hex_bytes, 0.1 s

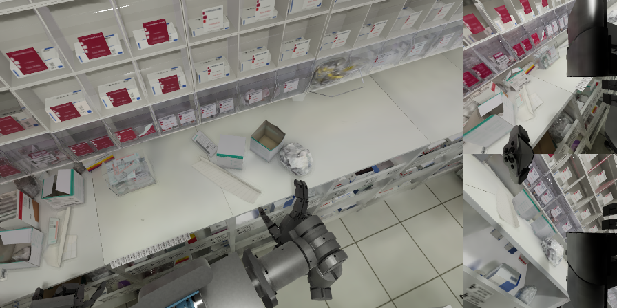R 200 1168 474, -40 37 84, -90 3 -44, 162, tips -100 4 163, -213 -171 120, -192 -197 120, -52 -80 41, -35 -101 40. L -643 1163 144, -41 34 85, 90 0 44, 168, tips -105 4 160, -203 186 113, -181 211 114, -47 84 39, -29 104 39. Camera 1305, 0 85 53, 100 0 0

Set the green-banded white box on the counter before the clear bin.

71280B85F8108CA7A50008008008008068058078068058077FD7FE7F78008008008008008008047FE8010008008008008057FB8068047FC805800800800800800800
